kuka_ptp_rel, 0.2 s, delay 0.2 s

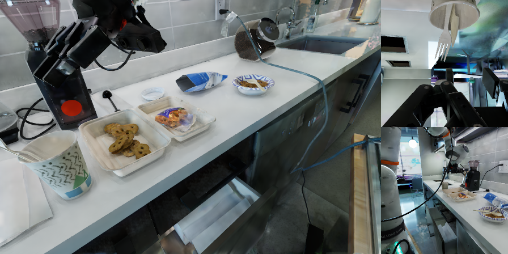R joints -8 13 28 -112 64 128 -109, 585 356 225, 6 84 -54, -100 7 0, 40. Camera 242 450 303, 52 -65 -56, -81 -58 -8

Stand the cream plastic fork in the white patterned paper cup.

PTP_REL {A1 -0.03, A2 -0.02, A3 0.03, A4 -0.04, A5 0.04, A6 0.01, A7 -0.05}
GRIP(40.2)
